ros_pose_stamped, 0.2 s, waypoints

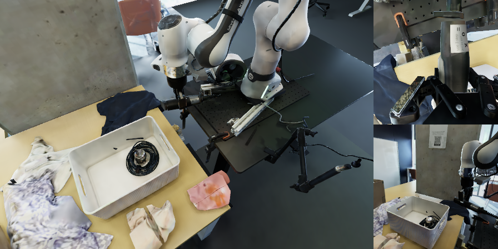R 425 -17 264, -6 1 -100, 22 97 -1, 55. Camera 669 495 868, -28 -53 -80, -88 47 0
pose: {position: {x: 0.4247, y: -0.0175, z: 0.2636}, orientation: {x: -0.113, y: -0.993, z: 0.001, w: 0.032}}
gripper: {position: 0.0552}

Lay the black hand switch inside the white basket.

pose: {position: {x: 0.4714, y: -0.0034, z: 0.2664}, orientation: {x: -0.131, y: -0.991, z: 0.002, w: 0.027}}
gripper: {position: 0.0147}
